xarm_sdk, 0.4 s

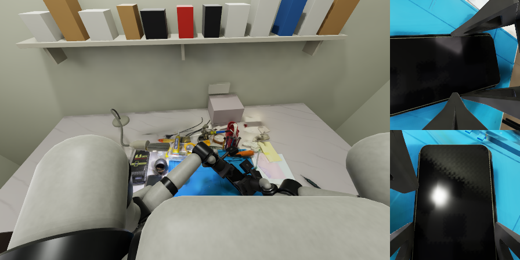R 358 -163 27, 52 40 -75, 61 -79 0, 73. L 368 -110 60, -9 -66 -74, -80 -40 45, 0. Base. Camera 63 59 683, 69 0 -72, 0 -100 0
right.set_servo_cartesian([358.0, -162.5, 27.1, 179.9, -41.1, 37.4])
right.set_gripper_position(690)
left.set_servo_cartesian([368.0, -110.3, 60.1, 148.7, -29.4, -46.9])
left.set_gripper_position(0)
base.move(0.0, 0.0, 0.0)

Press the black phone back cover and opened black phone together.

right.set_servo_cartesian([351.8, -161.8, 24.8, 180.8, -40.4, 37.3])
right.set_gripper_position(590)
left.set_servo_cartesian([368.8, -113.4, 62.6, 148.4, -29.9, -46.8])
